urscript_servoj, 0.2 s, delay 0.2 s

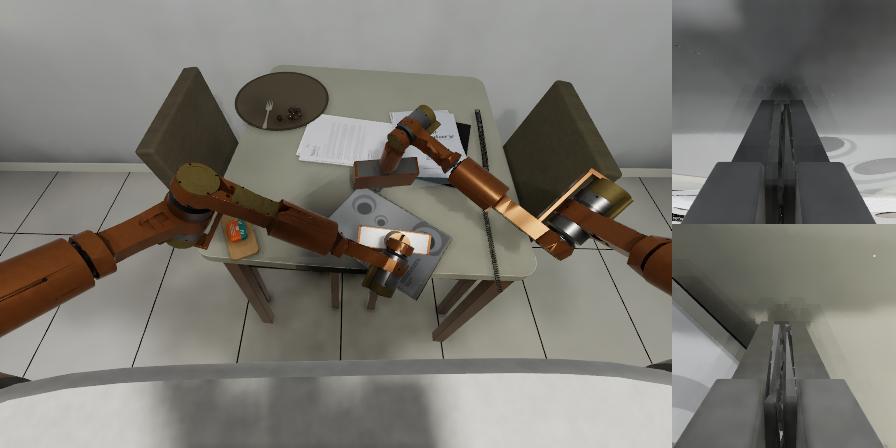R joints 148 -89 -124 -56 27 83 39, 660 -127 21, 33 2 -94, 7 -100 1, 0. L joints 16 115 18 -57 -42 66 73, 502 -142 22, 57 -11 -82, 17 98 -1, 0. Base. Head 0 56. Camera 75 3 736, 55 -1 -84, -2 -100 0
servoj([2.5858, -1.5509, -2.1660, -0.9843, 0.4796, 1.4529, 0.6797]) # right
rq_move(255) # right
servoj([0.2801, 2.0071, 0.3074, -1.0032, -0.7277, 1.1504, 1.2670]) # left
rq_move(255) # left
set_base([0.000, 0.000, 0.0000])
set_head([0.0005, 0.9786])

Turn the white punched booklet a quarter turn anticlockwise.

servoj([2.5885, -1.5651, -2.2143, -0.9873, 0.5496, 1.3544, 0.4593]) # right
servoj([0.2746, 2.0196, 0.3065, -0.9570, -0.7615, 1.1203, 1.3059]) # left
set_base([0.000, 0.000, -0.0003])
set_head([-0.0001, 0.9770])
